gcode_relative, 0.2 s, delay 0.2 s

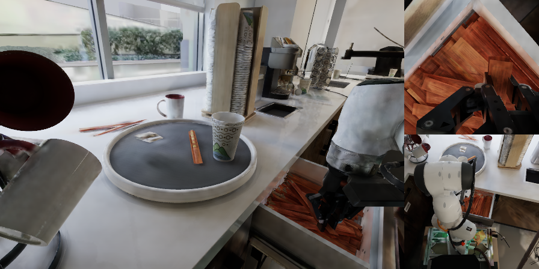R 309 6 129, -1 2 -100, 87 50 1, 22. Camera 430 458 515, 41 -81 -41, -88 -46 4

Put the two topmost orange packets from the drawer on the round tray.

G91 G1 X0.1 Y1.0 Z46.3 A0.2 B0.2 C0.1 S12.3
